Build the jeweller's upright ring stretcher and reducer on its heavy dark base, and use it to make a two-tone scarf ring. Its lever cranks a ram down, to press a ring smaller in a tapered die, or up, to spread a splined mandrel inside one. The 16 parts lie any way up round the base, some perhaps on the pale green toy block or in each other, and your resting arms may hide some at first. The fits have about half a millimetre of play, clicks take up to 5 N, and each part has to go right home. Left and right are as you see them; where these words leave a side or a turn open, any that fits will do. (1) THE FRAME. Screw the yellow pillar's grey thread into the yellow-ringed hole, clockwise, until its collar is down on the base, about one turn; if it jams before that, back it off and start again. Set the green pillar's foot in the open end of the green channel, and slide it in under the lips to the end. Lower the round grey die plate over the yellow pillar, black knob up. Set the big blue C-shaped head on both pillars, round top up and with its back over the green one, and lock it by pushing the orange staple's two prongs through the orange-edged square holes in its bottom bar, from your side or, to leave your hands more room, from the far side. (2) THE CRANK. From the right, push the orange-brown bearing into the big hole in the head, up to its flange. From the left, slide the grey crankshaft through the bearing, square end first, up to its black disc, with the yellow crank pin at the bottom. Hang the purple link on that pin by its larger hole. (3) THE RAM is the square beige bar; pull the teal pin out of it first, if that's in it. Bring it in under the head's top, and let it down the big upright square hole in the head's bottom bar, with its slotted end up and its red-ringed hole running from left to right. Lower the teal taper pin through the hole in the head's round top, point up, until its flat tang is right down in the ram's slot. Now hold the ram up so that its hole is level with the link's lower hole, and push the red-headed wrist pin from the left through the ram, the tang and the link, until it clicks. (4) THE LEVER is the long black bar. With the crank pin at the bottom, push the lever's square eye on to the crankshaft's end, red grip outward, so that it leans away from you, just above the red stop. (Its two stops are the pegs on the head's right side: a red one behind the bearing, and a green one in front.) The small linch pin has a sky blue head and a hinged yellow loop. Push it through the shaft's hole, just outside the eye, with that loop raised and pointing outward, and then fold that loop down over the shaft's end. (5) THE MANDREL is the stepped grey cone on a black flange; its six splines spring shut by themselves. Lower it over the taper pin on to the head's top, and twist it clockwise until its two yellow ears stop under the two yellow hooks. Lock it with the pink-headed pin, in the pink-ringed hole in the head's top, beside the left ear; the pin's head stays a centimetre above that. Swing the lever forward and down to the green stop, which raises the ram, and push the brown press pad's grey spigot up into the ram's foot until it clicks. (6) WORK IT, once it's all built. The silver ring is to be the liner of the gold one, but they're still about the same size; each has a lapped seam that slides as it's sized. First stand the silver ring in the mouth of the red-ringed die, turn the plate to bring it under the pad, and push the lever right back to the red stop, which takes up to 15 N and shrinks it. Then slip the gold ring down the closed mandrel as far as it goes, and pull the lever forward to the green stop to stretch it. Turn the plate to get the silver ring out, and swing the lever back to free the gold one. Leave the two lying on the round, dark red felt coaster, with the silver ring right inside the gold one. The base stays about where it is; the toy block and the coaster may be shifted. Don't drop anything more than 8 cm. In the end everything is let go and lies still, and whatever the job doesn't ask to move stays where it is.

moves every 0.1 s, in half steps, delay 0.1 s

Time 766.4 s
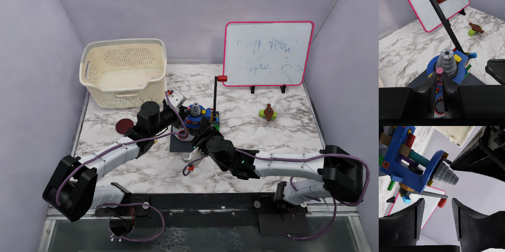C560 R517682360454534582448415506048 L504682374572517567568497427010

L497508500
L497506500
L499506498
L499506498
L499506498
L497506500
L497506500
L499506498
L500506497
L499506498
L499506498
L497498500
L497492500
L496488501
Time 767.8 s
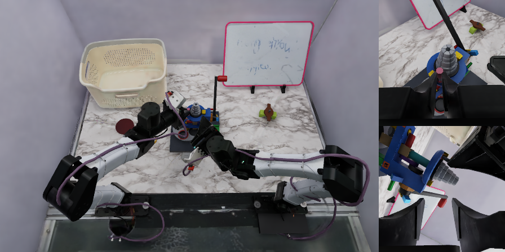C560 R517682360454534582448415506048 L503683374572518568569497428010

L497486500
L499486498
L500486500
L500486500
L500486500
L500486500
L500486500
L502486499
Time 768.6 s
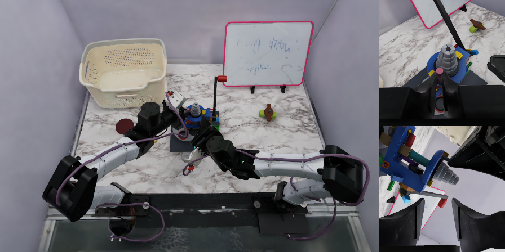C560 R517682360454534582448415506048 L503683374572519567569498428010

L500488500
L500488500
L501488502
L501488502
L501488502
L501488502
L500486500
L499486498
L499486498
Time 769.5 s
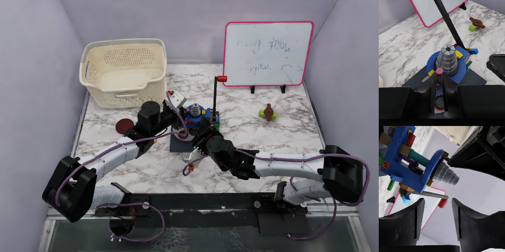C560 R517682360454534582448415506048 L503683373572520567568498427010

L499486498
L500488500
L500492500
L500496500
L500498500
L503498498
L506498495
L502498496
L496498498
L497498500
L498498504
L502498503
L506498501
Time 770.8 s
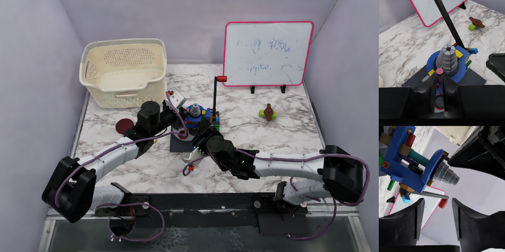C560 R517682360454534582448415506048 L503683373572520566568497427010

L506500501
L503504498
L503504498
L504504499
L504504499
L504504499
L504504499
L504504499
L502504499
L503504500
L500508500
L500508500
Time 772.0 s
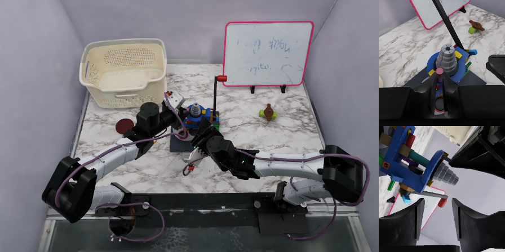C560 R517682360454534582448415506048 L503682373572517567569497427010

L500508500
L500508500
L500508500
L498502501
L497498502
L497494502
L497490502
L503490500
L504490499
L504490499
L501490502
L501490502
L501488502
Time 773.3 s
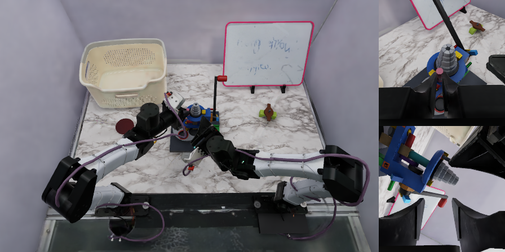C560 R517682360454534582448415506048 L503682373572517568569497428010

L501490502
L501490502
L501490502
L501490502
L501490502
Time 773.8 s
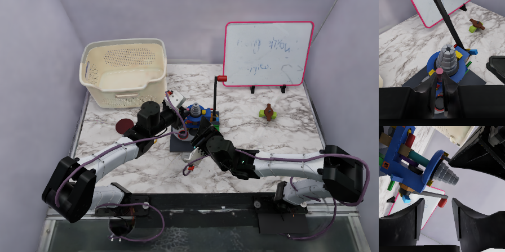C560 R517682360454534582448415506048 L503682373571519567569497428010

L501490502
L501492502
L501492502
L501492502
L501492502
L501494502
L501494502
L501494502
L501494502
L501494502
L501494502
L501496502
L501496502
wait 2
